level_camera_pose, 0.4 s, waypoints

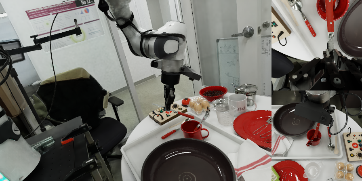R 45 351 632, -29 96 0, -1 -1 -100, 16. Camera 551, -10 35 93, 96 27 0
R511588408471596500499499400016

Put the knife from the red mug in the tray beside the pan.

R508587405472596500499500400000
